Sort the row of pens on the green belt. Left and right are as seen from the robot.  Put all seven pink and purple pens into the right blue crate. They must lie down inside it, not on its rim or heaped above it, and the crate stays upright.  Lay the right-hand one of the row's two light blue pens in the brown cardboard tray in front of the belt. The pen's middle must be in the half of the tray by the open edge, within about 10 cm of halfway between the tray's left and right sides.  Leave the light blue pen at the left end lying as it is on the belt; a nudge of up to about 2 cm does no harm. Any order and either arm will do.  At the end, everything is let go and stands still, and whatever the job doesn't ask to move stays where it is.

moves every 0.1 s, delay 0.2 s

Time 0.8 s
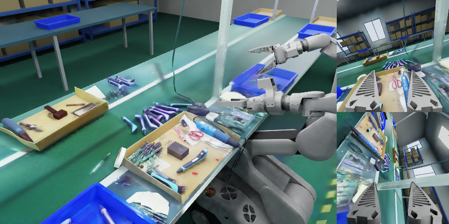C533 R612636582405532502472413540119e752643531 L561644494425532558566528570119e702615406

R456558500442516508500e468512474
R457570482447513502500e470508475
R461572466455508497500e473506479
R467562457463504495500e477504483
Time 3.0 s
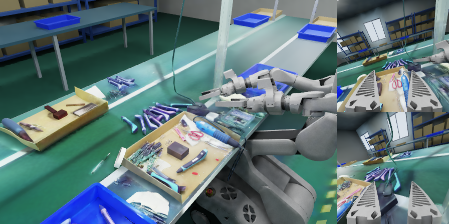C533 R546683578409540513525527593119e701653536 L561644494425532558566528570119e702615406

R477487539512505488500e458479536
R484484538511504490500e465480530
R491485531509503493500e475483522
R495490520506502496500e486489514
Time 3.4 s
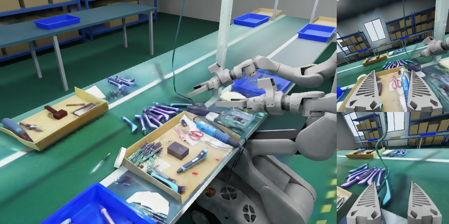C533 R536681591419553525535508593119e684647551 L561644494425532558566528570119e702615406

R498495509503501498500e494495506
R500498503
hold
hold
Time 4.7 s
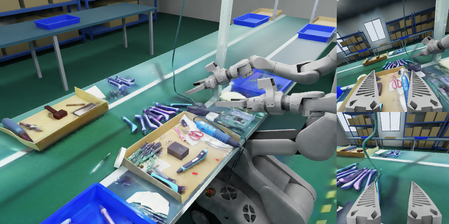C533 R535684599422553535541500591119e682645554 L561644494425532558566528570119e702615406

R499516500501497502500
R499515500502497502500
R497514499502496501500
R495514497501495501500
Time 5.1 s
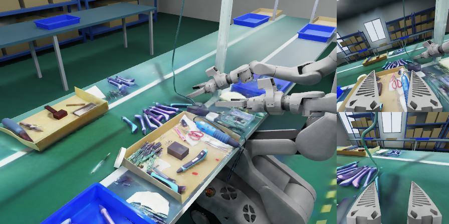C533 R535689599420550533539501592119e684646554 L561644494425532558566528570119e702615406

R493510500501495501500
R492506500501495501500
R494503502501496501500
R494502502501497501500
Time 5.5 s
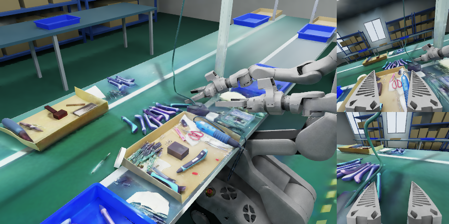C533 R533695596417550527532501595119e685646555 L561644494425532558566528570119e702615406

R494503501502497500500
R494503500501497500500
R493501500501497501500
R493501500
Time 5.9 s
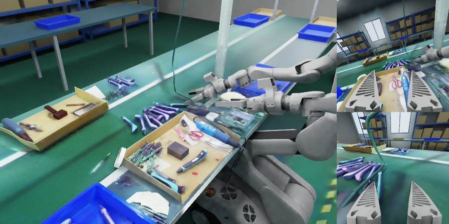C533 R531697596416549523527501596119e683645557 L561644494425532558566528570119e702615406

R494501500501498500500
R494501499
R494501500501498500500
R495501499
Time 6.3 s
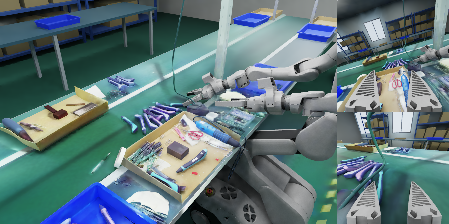C533 R528699595416549521524501597119e681644557 L561644494425532558566528570119e702615406

R495499501501499500500
R496499500
R497499501501499500500
R497501500
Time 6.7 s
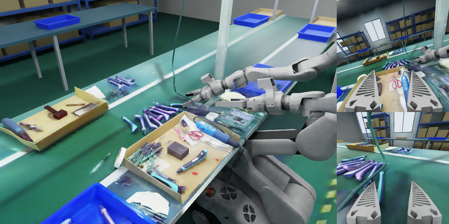C533 R527700595416550519523500597119e680643558 L561644494425532558566528570119e702615406

R496500501500499500500
R496500500
R497499501
R497499500501499500500
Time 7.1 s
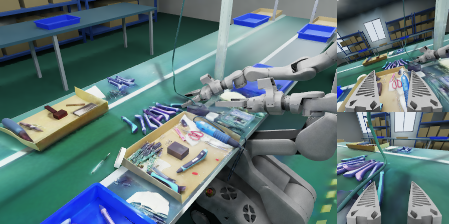C533 R526701595416551518521501598119e678642558 L561644494425532558566528570119e702615406

R497500499
R497499500
R498498501501499500479
R498497501501499500479
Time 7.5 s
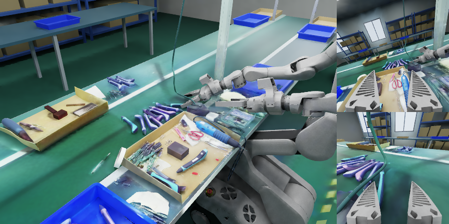C533 R525701595416551518521501598119e677642558 L561644494425532558566528570119e702615406

R500498502501500500470
R501499503501500500480
R502501503501500500470
R502501503501501499480
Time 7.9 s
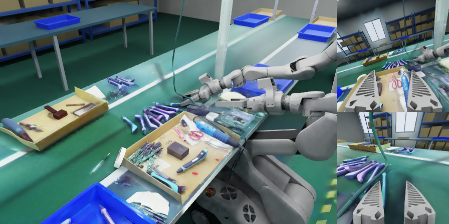C533 R524699594415550517520501598080e677641558 L561644494425532558566528570119e702615406

R502501502501501499470
R502502500501500500480
R502502501500500500460
R502502501500500500468
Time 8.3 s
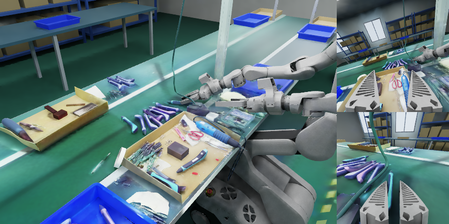C533 R524699594415550517520500598036e677641558 L561644494425532558566528570119e702615406

R502503501501500499483
R502503501501500500483
R502502502500500500483
R502502501
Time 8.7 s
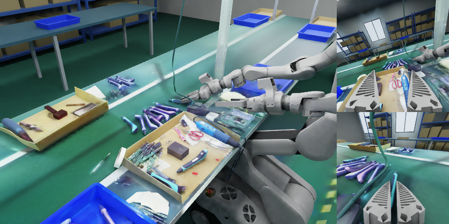C533 R524699594415550517520500598018e677641558 L561644494425532558566528570119e702615406

R501502501
R501502501
R501502501
R501502501
R501502501
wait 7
R504496500501501501490
R507491499501502502490
R508488497500502503490
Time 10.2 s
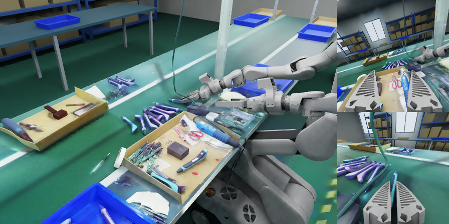C533 R524699594415550517520500598018e678642558 L561644494425532558566528570119e702615406

R505490497
R505490497500501503490
R505487497500501504490
R506485496500501504490
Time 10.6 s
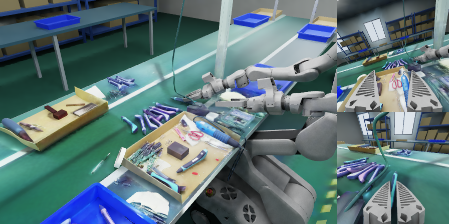C533 R528696594414547520522499597018e682644558 L561644494425532558566528570119e702615406

R504487497500501503490
R504488496500501503490
R506487496500501504490
R507486495500501504490
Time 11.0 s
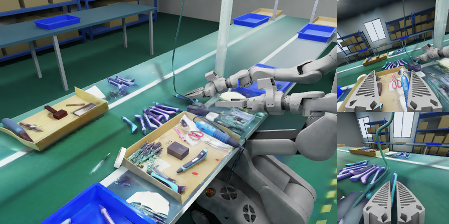C533 R530692593413544522524499597018e687646557 L561644494425532558566528570119e702615406

R504488496500500503490
R504487496500500503490
R505485496500500504490
R506485494500500504490
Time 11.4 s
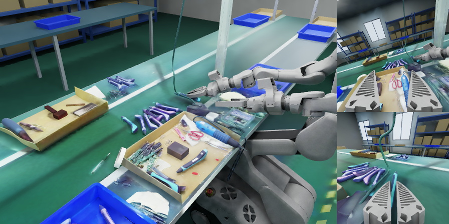C533 R533688591412541523525499597018e691647556 L561644494425532558566528570119e702615406

R504488496500500503490
R503487494500500503490
R503485493501499504490
R504484492501498504490
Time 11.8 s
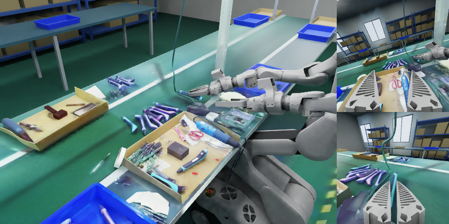C533 R535684589410538523525500597018e695649556 L561644494425532558566528570119e702615406

R503488494500499503490
R502488492500498503490
R502486490500497504490
R502485489500497504490
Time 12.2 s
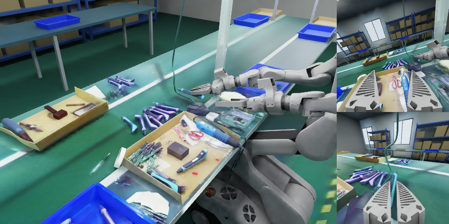C533 R537681587409534522523500597018e699649556 L561644494425532558566528570119e702615406

R501489492500498503490
R500492496
R499494498
R498494499
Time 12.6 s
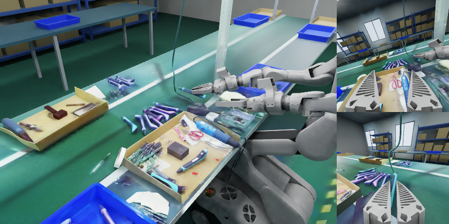C533 R538678584407532519520500598018e702650556 L561644494425532558566528570119e702615406

R498494499
R498494499
R498496500
R499497500
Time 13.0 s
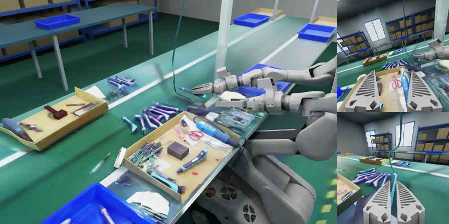C533 R538677583407531519520500598018e702650556 L561644494425532558566528570119e702615406

hold
hold
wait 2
L487506503500501498460
L475512507500502495460
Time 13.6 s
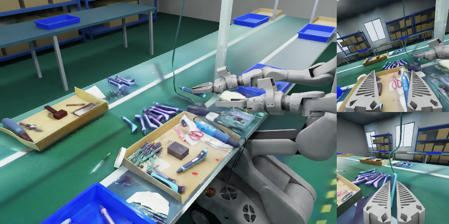C533 R538676583407531519520500598018e702650556 L561644494425532558566528570119e700616406

L467512511500503495460e442556498
L465510512500503496460e434550495
L466510514500503495466
L477505510501502497490
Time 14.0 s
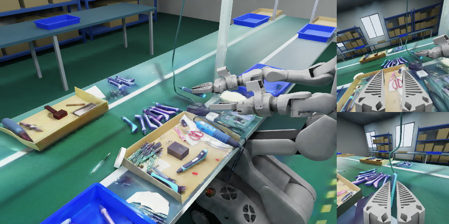C533 R538676583407531519520500598018e702650556 L552650496429538559569524568054e687631408

L477504509500502497500
L472512509499503495500
L466512510500502495500
L475506509500502497500
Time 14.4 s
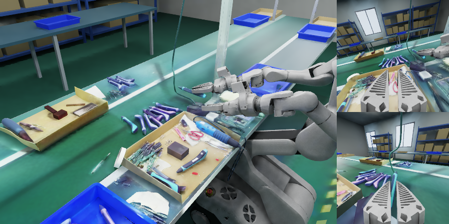C533 R538676583407531519520500598018e702650556 L541655499434543561573520565030e668642409

L476507508500502497500
L471512509499502496500
L467514509499502495500
L476507507500502496500
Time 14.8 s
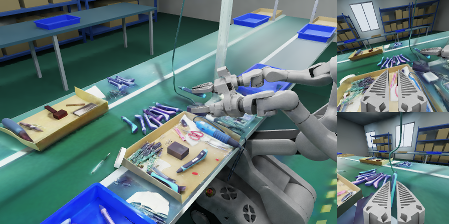C533 R538676583407531519520500598018e702650556 L531659503438547563576516563030e650648412

L475507507499502496500
L471512508499502495500
L466513508499502495500
L476507506499502497500
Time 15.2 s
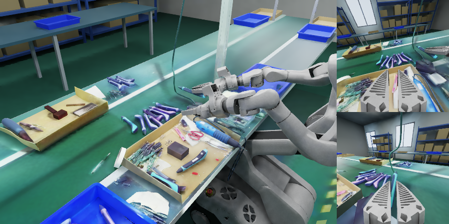C533 R538676583407531519520500598018e702650556 L520665506443552564579511561030e635648414

L475507506499501497500
L471512509499501495500
L467513510499502494500
L476506506499501497500
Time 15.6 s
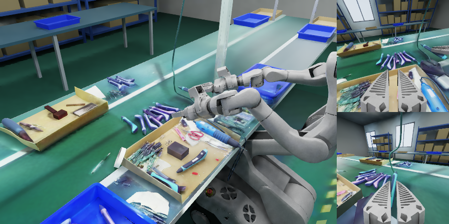C533 R538676583407531519520500598018e702650556 L510670508448557564580507559030e621646417

L475505506499501497500
L471510509499501496500
L465511509498501496500
L476506507499501497500
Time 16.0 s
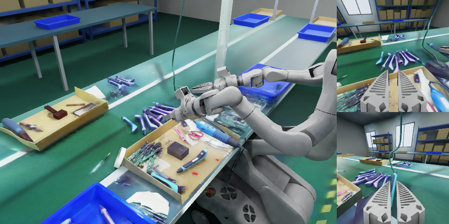C533 R538676583407531519520500598018e702650556 L499675511453561564582503558030e609642420

L475506506498503498500
L474511508497504498500
L473509505497504499500
L478506505498503499500
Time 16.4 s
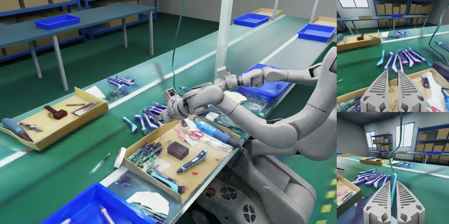C533 R538676583407531519520500598018e702650556 L489680514458566563583500555030e597637425

L485503503
L489503503499502499500
L491506502499504499500
L490504501499503500500
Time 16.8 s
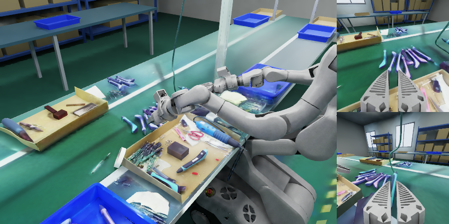C533 R538676583407531519520500598018e702650556 L482684516462568562585501552030e589631428

L492503501499502500500
L494502502499502499500
L494502501
L494501500500502500500
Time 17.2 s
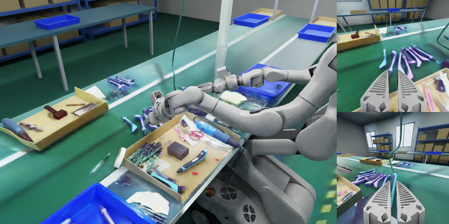C533 R538676583407531519520500598018e702650556 L479687516465570562587500549030e585627429

L495502501
L495502501499502500500
L497501501e493491499
L497499500
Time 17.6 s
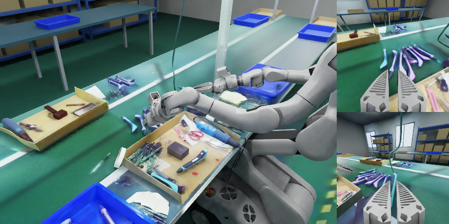C533 R538676583407531519520500598018e702650556 L477688517467570563589500547030e583625430

L497499497
hold
hold
hold
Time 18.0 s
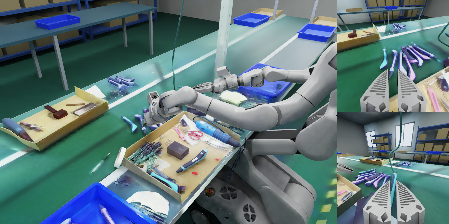C533 R538676583407531519520500598018e702650556 L477688517467571563589500546030e581623430

L496506505
L493513510
L493515514
L494513515
L494512514
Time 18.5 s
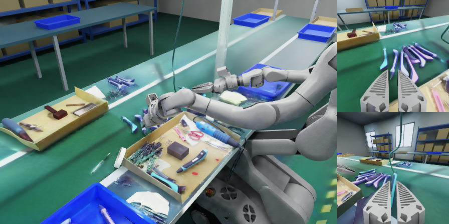C533 R538676583407531519520500598018e702650556 L475692519467571562589501546030e580622433

L494512514
L494510512
L495508510
L496507508
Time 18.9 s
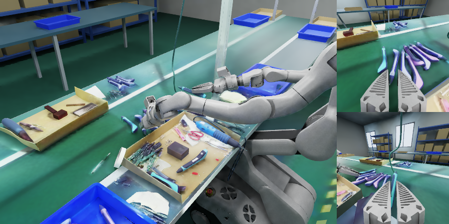C533 R538676583407531519520500598018e702650556 L472697524467571563589500546030e577619438

L497507508
L498504506500501500469
L500501503500501500469
L500500501500500500482
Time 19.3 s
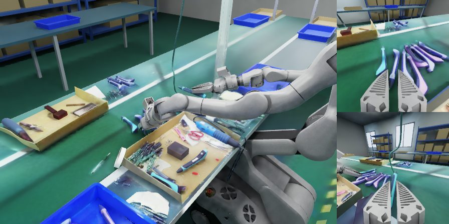C533 R538676583407531519520500598018e702650556 L471700526467571563589500546024e575617442

L501500501500500500482
L501500501500500500482
L501490500
L500479499
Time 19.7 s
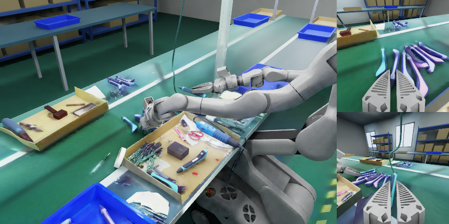C533 R538676583407531519520500598018e702650556 L471700527467571563589501545018e575616442

L498472499
L498470497
L498469497
L498469497
